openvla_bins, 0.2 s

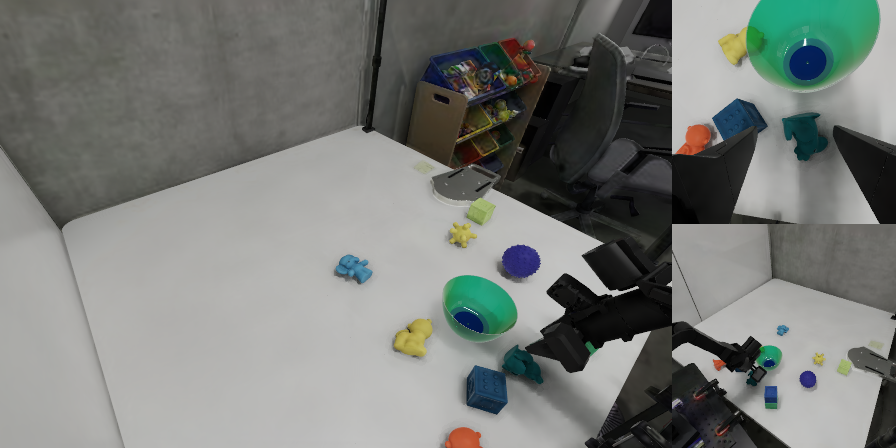R 371 210 590, -46 52 72, 75 -20 62, 69. Camera 644, 3 -76 -65

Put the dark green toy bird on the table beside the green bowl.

131 121 118 124 131 124 207
